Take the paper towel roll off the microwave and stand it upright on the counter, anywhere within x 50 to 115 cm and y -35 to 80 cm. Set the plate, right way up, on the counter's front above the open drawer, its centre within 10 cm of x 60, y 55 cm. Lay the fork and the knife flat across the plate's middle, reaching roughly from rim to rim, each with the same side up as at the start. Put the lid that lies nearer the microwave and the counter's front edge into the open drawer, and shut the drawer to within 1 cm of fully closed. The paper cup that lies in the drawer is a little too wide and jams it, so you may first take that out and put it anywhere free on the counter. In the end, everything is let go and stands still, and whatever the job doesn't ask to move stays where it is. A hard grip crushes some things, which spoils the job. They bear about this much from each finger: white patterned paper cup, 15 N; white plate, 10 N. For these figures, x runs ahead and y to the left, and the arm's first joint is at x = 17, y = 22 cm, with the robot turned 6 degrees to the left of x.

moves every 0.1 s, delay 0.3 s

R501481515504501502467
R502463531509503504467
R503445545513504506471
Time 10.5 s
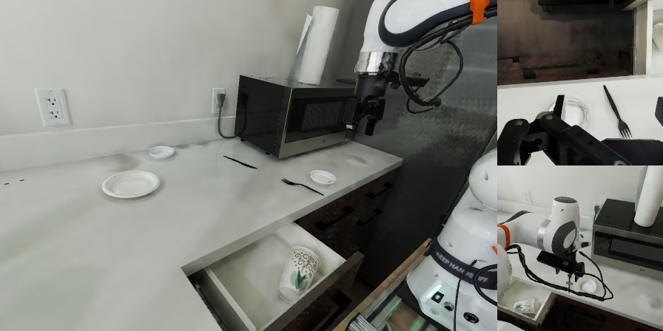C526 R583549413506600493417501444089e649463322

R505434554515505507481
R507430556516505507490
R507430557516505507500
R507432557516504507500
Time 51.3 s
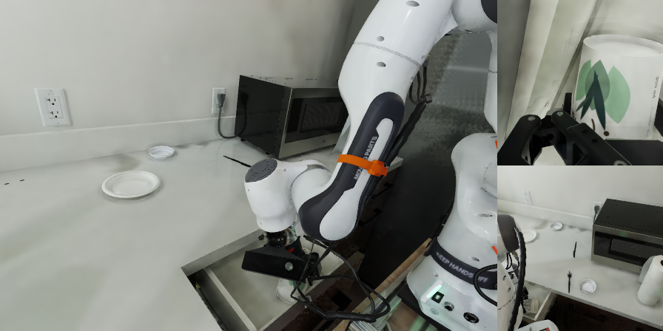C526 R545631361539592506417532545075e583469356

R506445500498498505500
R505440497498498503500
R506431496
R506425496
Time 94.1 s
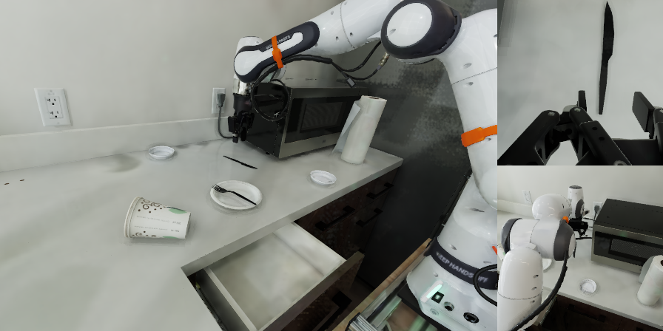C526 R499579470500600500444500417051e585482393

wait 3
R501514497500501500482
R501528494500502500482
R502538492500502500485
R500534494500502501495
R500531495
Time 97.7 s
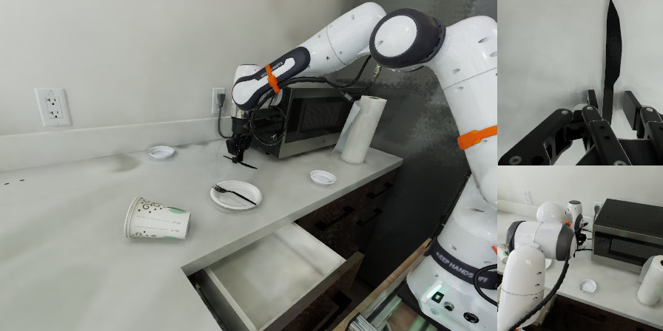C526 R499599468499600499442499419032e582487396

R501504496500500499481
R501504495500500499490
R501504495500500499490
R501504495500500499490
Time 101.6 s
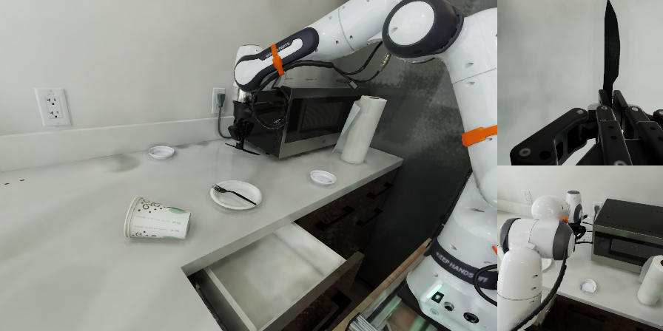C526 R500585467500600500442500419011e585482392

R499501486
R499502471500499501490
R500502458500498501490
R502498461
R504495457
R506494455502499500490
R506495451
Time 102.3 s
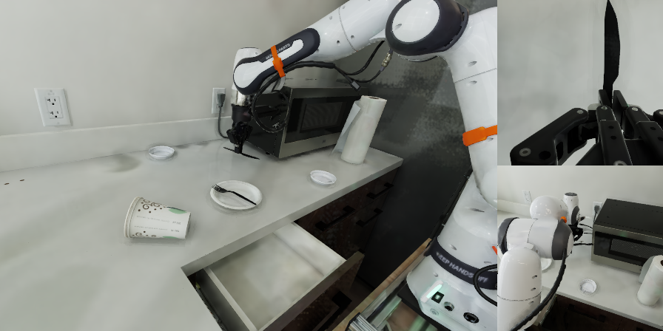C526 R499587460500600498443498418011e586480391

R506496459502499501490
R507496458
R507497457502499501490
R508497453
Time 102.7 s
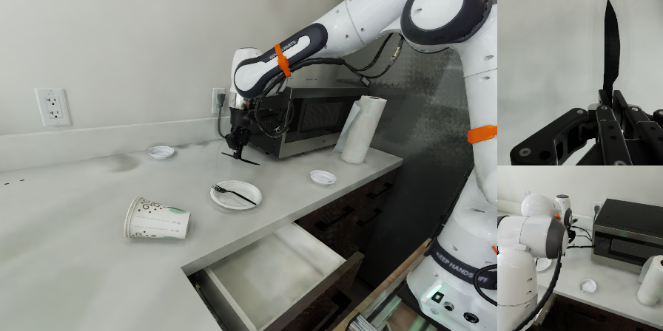C526 R499588448501600498444498417011e588475386

R506496461
R506496459502499501490
R506496458
R506496454502499501490
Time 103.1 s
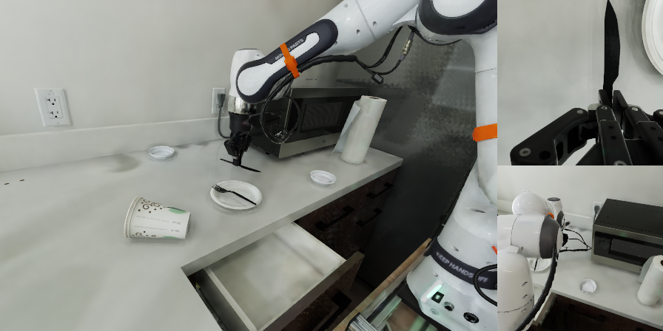C526 R499588435501600498446498416011e590471380

R506496462
R506498464502499501490
R506499469
R505501472
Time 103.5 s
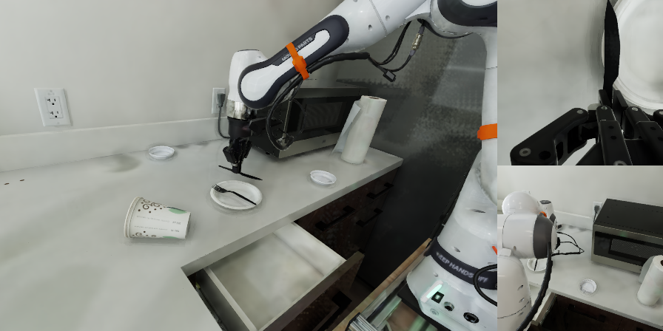C526 R499589423501600498447499415011e592468376

R504501475
R503500479502500502490
R503498487
R503499492
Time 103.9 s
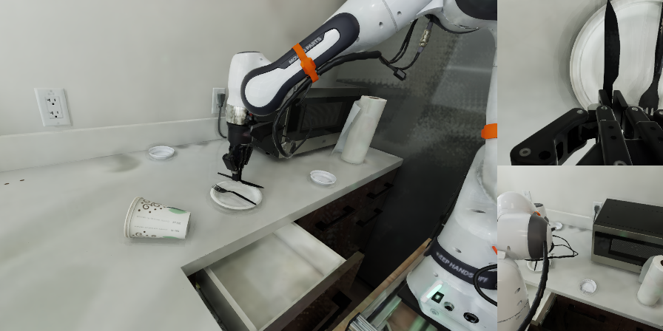C526 R500590413502600498449499414011e593466372

R503501496
R502503498
R501505498
R500506498
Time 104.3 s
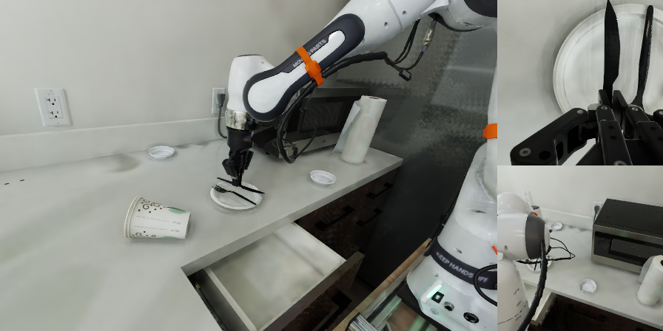C526 R500592409501600498449499414011e594466371

R499506498
R498505498
R497503499
R497502500
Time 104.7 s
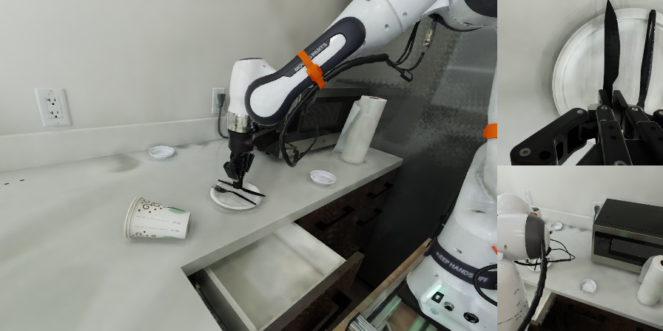C526 R501593408501600498449499414011e594465371

R497501501
R497501501
R497501501
R498501501
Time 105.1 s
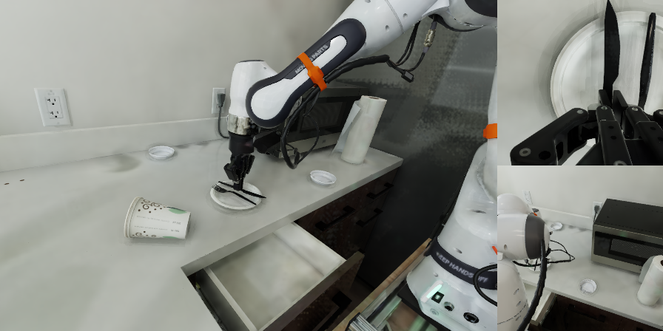C526 R501594407501600499449499414011e594465371

hold
hold
hold
hold
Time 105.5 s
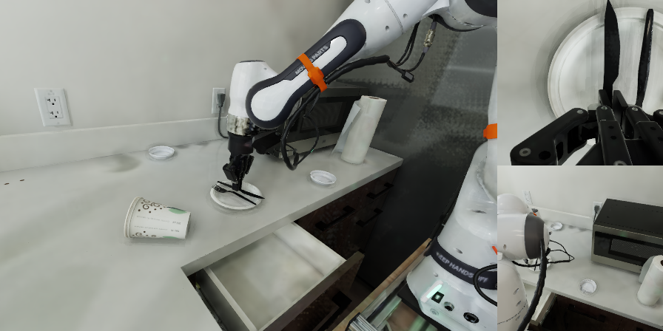C526 R500594407500600499449499414011e594466370

hold
R500499500500500500514
R500499500500500500511
R500499500500500500511
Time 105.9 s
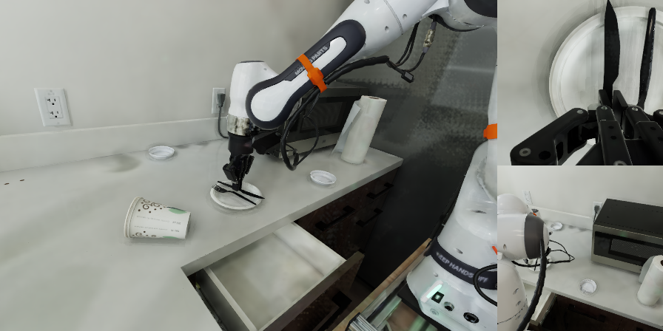C526 R501595408500600500448500414011e593466370

hold
hold
hold
hold
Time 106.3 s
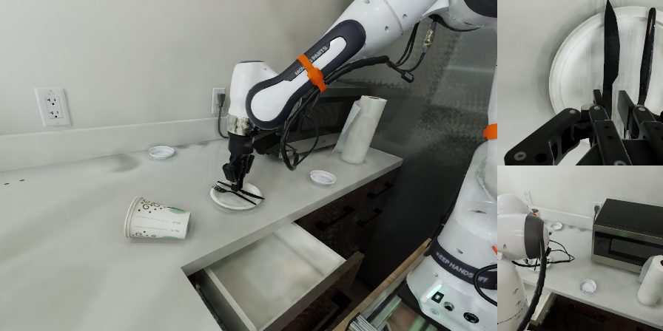C526 R501595408500600500448500414021e594465370

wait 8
R501487501
R502474501
R516472507501502499519
R531473512501504498519
R545479517501506497515
R541488512501505497506
R545492512501505496500
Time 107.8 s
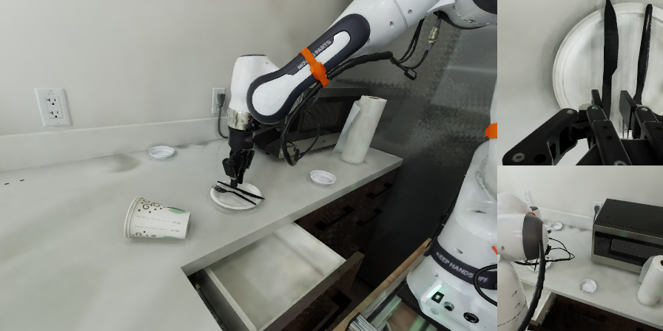C526 R500591409499600501448500414025e595465369

R547494511501505496500
R552494514501506496500
R546494512501505496500
R548493513501505497500
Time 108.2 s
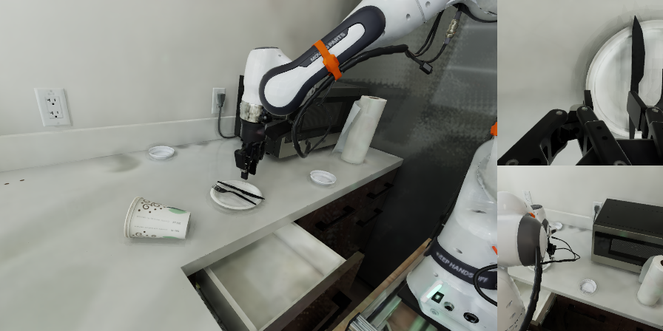C526 R510586414500600503443503418040e602461367

R549493513501506497500
R553493514502506496500
R545493511502505497500
R546493511502506497500
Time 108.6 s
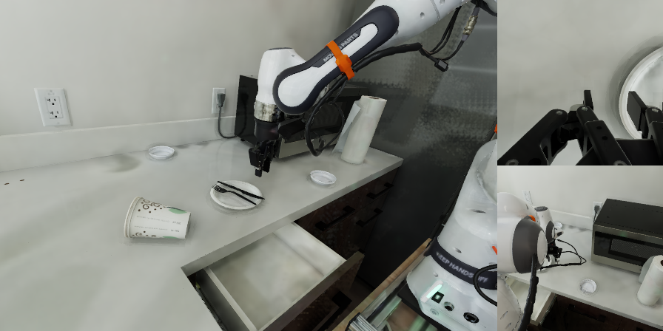C526 R521585420503600505439505421040e607459365

R547493512501506497500
R551493515502507497500
R544494512501505497500
R546493512501506497500
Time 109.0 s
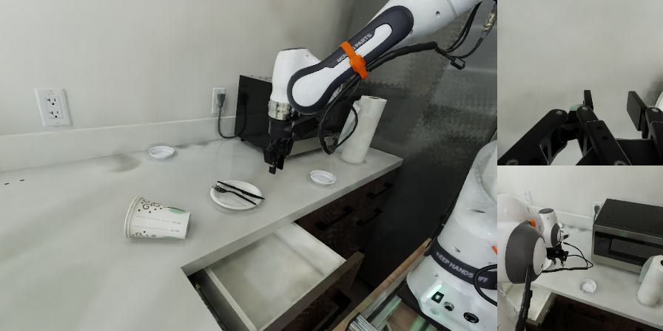C526 R532584425505600507435508424040e612457363

R546493511501506497500
R550493513502506497500
R544493510501505497500
R540494508501505497500
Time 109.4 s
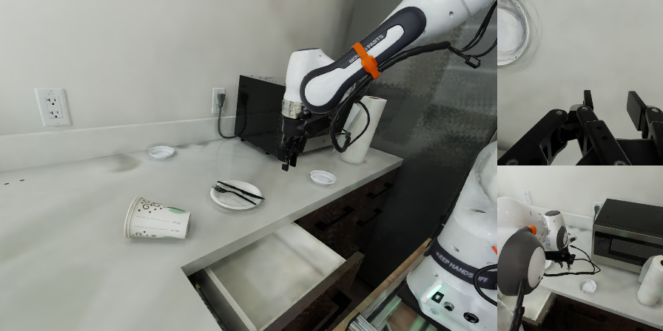C526 R542583430507599508431511428040e617456361

R535494506501504497500
R532495505501504497500
R529495504500503497500
R526496503500503498500
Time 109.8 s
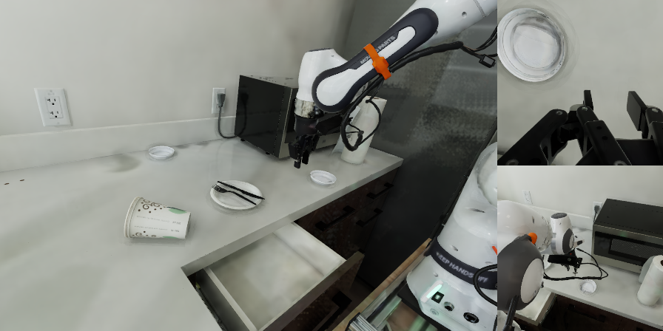C526 R554582435509599510427514433040e622456359

R523496501500503498500
R521496501
R519497500
R519497500
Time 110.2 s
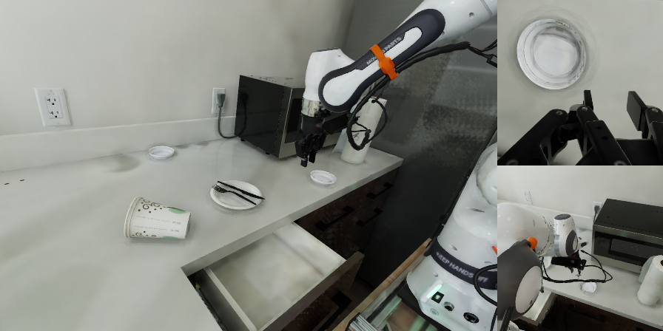C526 R560581437511599511426515435040e624455357

R519497500500502498500
R517497500
R514497498
R511497497
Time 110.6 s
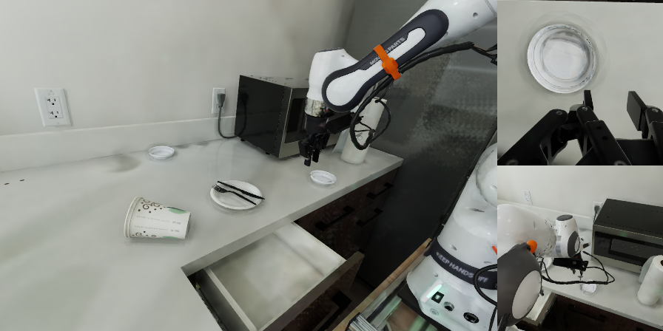C526 R563581439511599511425516436040e625455357

R510498497
R509498497
R509498497
R508498497
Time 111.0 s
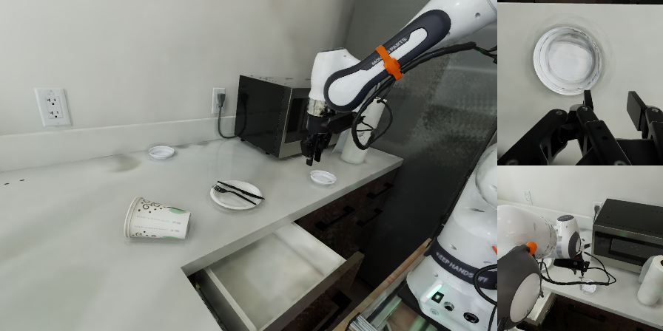C526 R564580439512599512424517437040e626455356

R506498497
R503499498
hold
hold
hold
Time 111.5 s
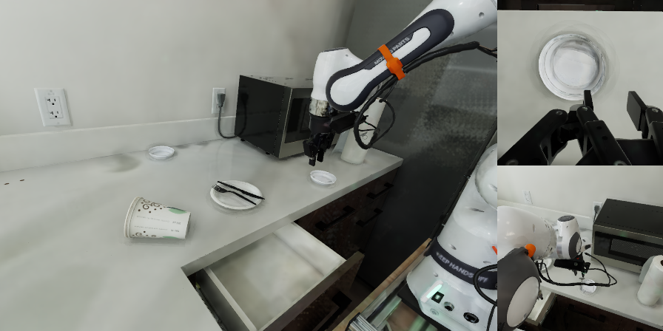C526 R567580439513599511424517438040e627455355

hold
hold
hold
R503514500
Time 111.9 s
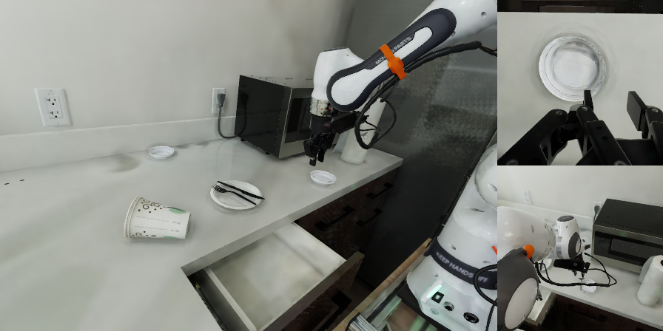C526 R567580438513599511424517437040e627455355

R506525498
R508533498
R504530501
R501528503
R499524505
R498522506
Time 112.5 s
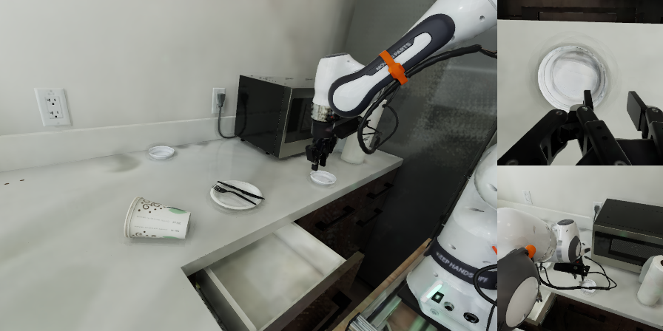C526 R569584437514598510425518437040e626455356

R499521506
R498517506
R498515507
R497514507
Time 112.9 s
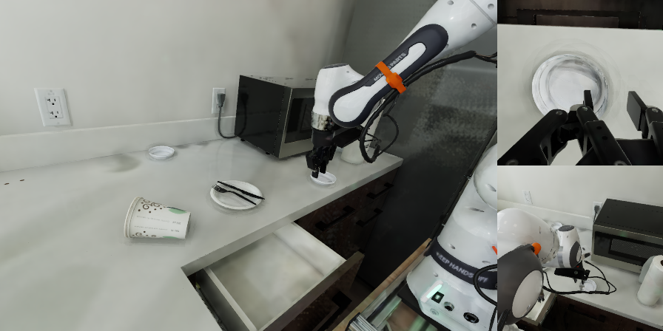C526 R571590436515598510425518436040e624455358

R497515507
R498516507
R498515507
R498512507
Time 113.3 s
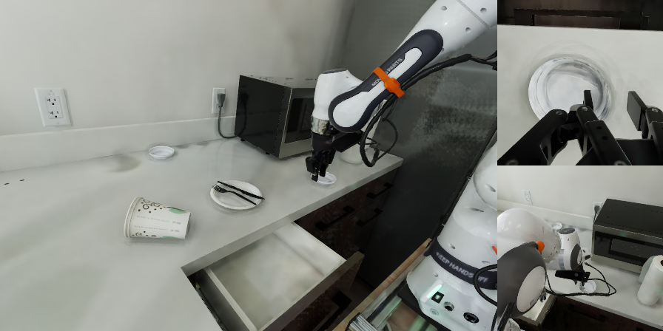C526 R571593436515598510425518436040e622456360

R497509507
R497506506
R496505506
R496505506
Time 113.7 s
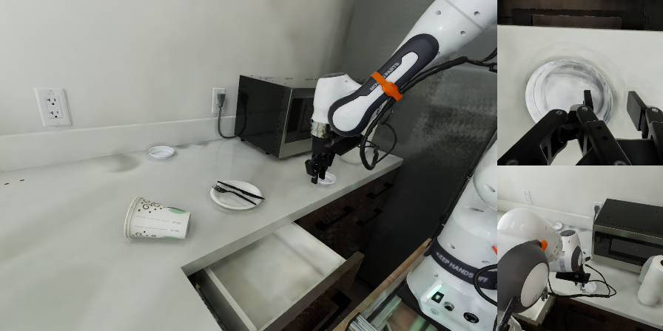C526 R571596436515598510425518436040e621456362

R496505506
R497505505
R498504503
R498502501
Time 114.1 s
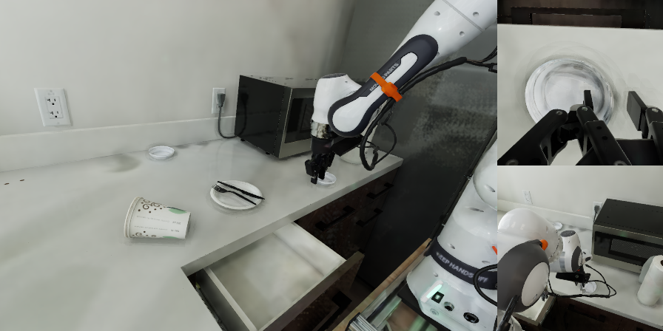C526 R571596437514598510425517437040e621456362

R498501500
R498499499
R498499499
R498498500
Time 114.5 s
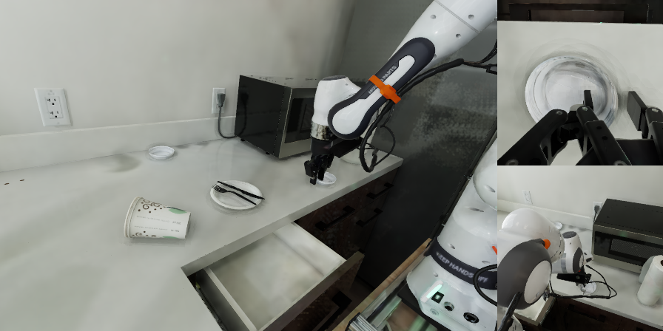C526 R571597438513599511424517437040e620456363

R499498500
hold
hold
hold
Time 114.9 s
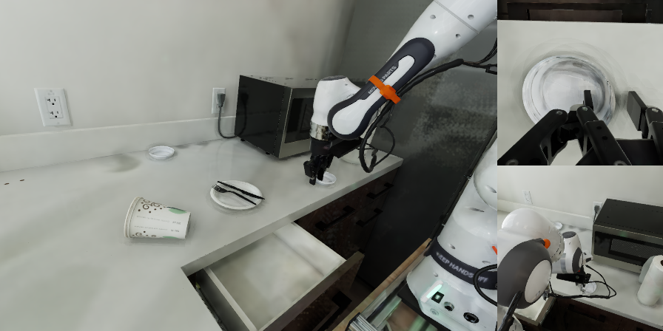C526 R570598438513599511424517437040e620456364

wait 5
R501500499499500500460
R501500499499500500460
R501500499499500500464
R501500499499500500474
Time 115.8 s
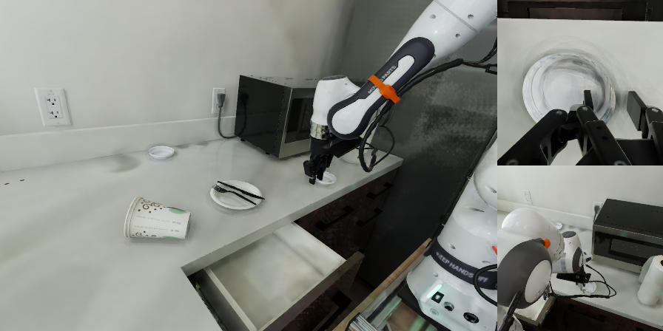C526 R570597438513599511424517437040e620456364

R501500499499500500483
R501500499499499500493
R501500498499499499495
R501500498499499499495
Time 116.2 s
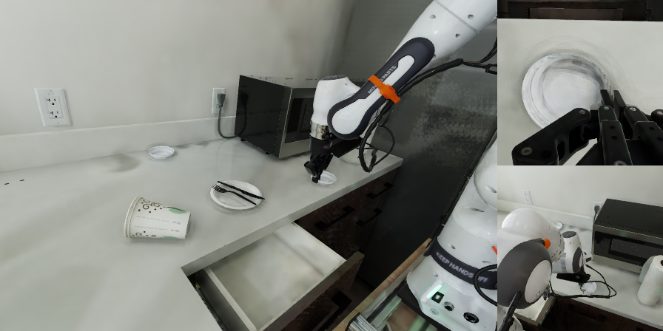C526 R570597438513599511424517437007e620456364

R500500498499499500495
hold
hold
hold
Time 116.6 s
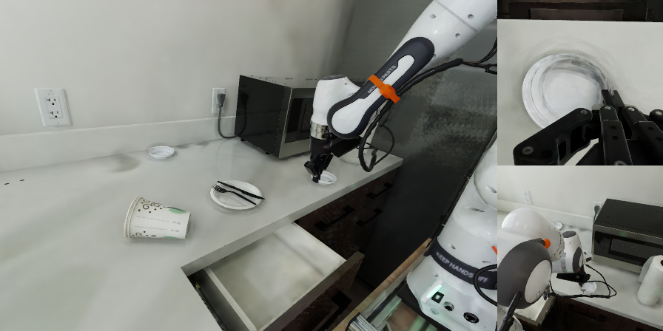C526 R570597438513599511424517437005e620456364

hold
R500487500
R500473500
R500460500
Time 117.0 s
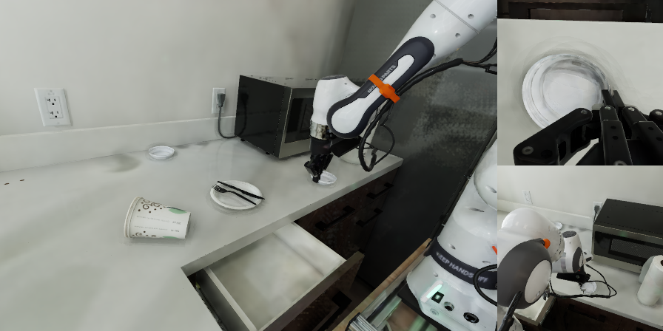C526 R570597438513599511424517437005e620456363

R499451501
R499461501
R500475501
R501489500
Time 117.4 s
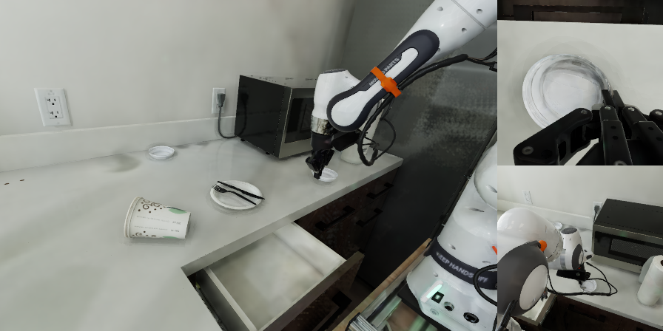C526 R571593438514599509425516437005e622456361

R501497501
hold
hold
R494500488
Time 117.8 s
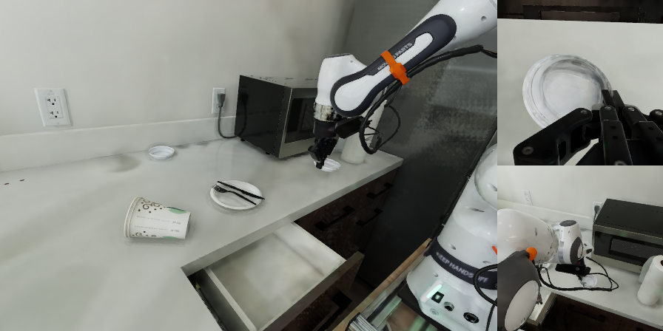C526 R570583438513599510425516436005e627455355

R486500474
R480500462
R483499465
R483498462502503500495
R484497461502503500495
R482498456502504500495
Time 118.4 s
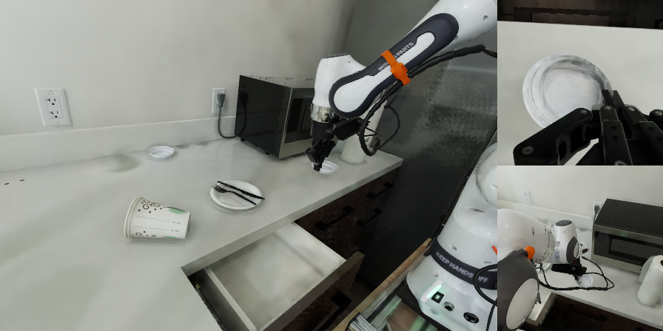C526 R567584434513599510426516435005e627455355

R486498465502503500495
R486498464502503500495
R485498463502503500495
R482498458501504501495
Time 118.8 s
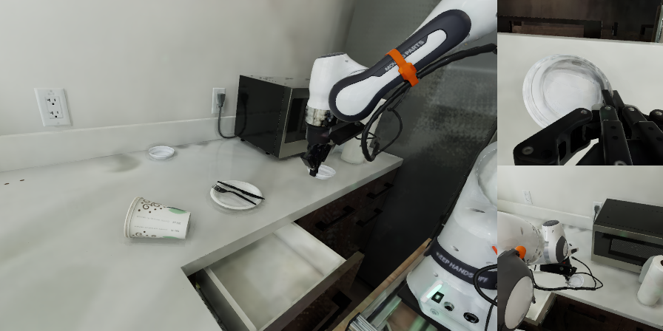C526 R560584421513599510426516435005e629455352

R486498466502503501495
R486498465502503500495
R486498464502503500495
R483498458502504500495
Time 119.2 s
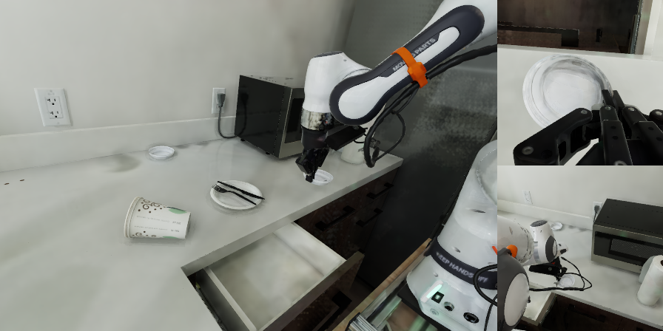C526 R555584411513599510426516435005e630455349

R486498466502503500495
R486498465502503500495
R485498465502503500495
R482498460501504501495
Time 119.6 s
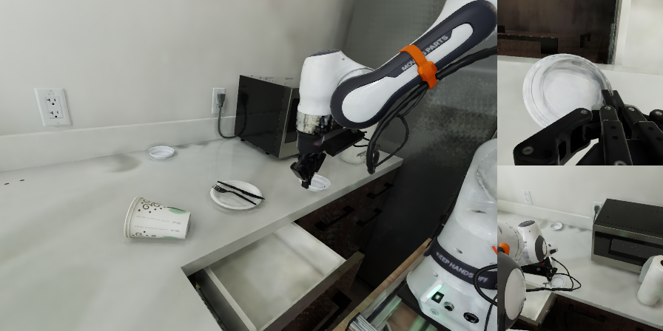C526 R549584400513599510426516435005e630455348

R485498468501504500495
R483498467502504500496
R481497466502503500496
R477497461502503500496
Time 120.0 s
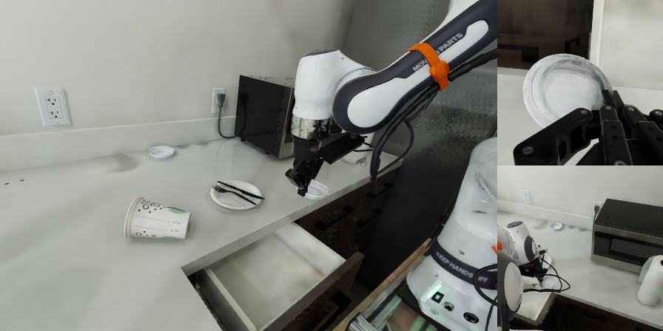C526 R545584391513599510426516435005e630455347

R481498468501503500496
R479500467501504500496
R477501466501504499496
R474502461500504499496
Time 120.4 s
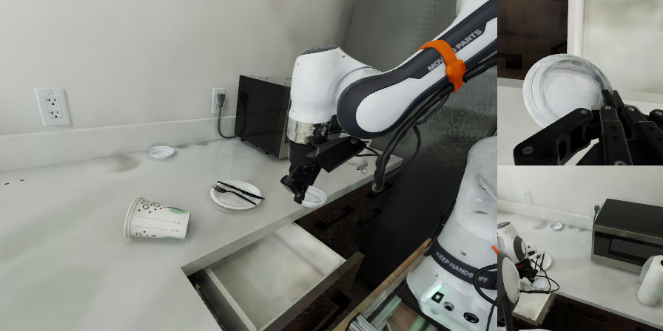C526 R540583379512599511426516435005e630455345

R478503468500503499496
R477506466500503499496
R476508465500504499496
R474510459500504499496
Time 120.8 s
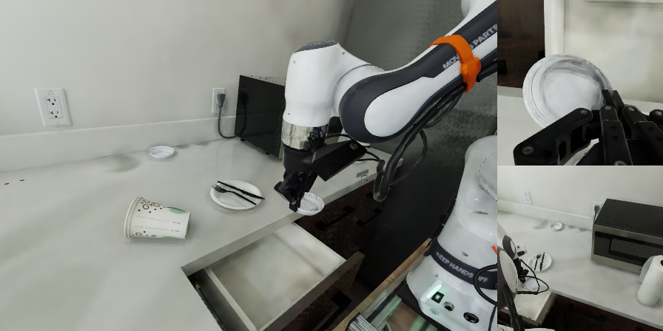C526 R535583369512599511426516435005e628455345

R478509467500504499496
R479519470500503499496
R480528474500503499496
R479537474500503499496
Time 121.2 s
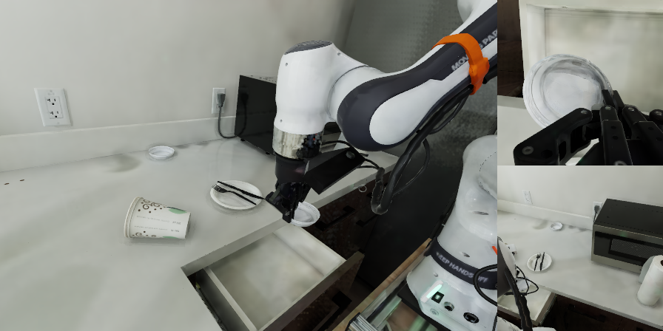C526 R530584359512599511426516435005e623455346

R480532480501503500496
R482539487
R484544493501502501496
R486550495501502502496
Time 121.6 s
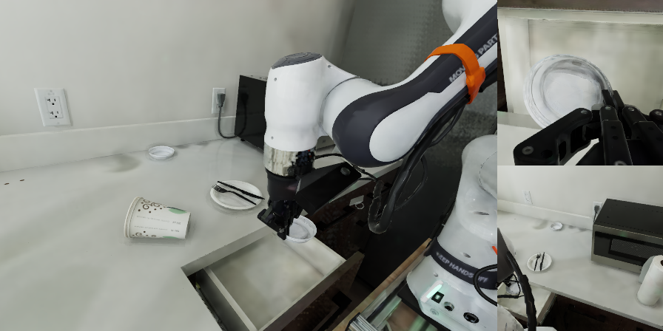C526 R527589351514599510425517436005e616456348

R488542496
R489544497501502502496
R490546499501502502496
R489551499501502502496
